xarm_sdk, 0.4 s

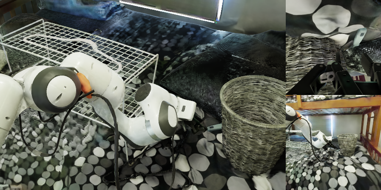R 784 279 103, 71 5 -70, 7 99 13, 41. Camera 263 -499 968, 27 74 -62, 94 -34 0
arm.set_servo_cartesian([784.4, 278.8, 102.6, 169.1, 44.5, 168.3])
arm.set_gripper_position(399)

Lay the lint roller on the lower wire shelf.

arm.set_servo_cartesian([798.3, 299.3, 80.2, 176.4, 44.5, 180.1])
arm.set_gripper_position(403)
